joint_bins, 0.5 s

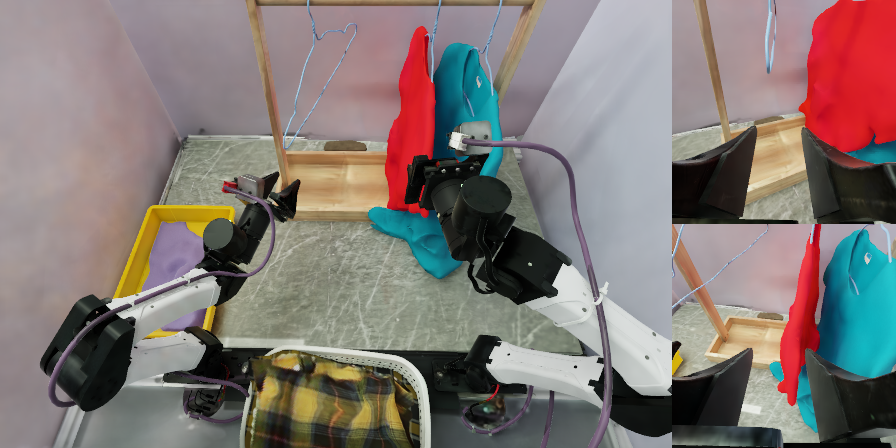R joints 54 54 69 -17 45 3, 256 -147 414, 99 16 -2, 16 -99 -1, 60. L joints -32 64 25 57 -8 0, 328 129 290, 88 -37 31, -40 -91 5, 48. Camera -185 -11 884, 56 4 -83, 3 -100 -2

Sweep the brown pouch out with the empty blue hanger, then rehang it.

135 121 116 149 124 115 182 137 141 131 149 141 131 140
